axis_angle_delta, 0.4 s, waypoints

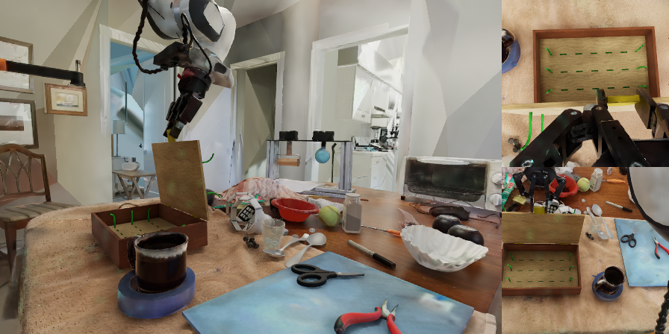R 455 199 255, -43 2 -90, 7 100 -1, 31. Camera 166 -401 233, 68 73 -9, 74 -68 3

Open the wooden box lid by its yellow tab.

position: 6.8 -1.5 -1.0; rotation: -0.15 0.99 0.01 4.4; gripper: 0.0
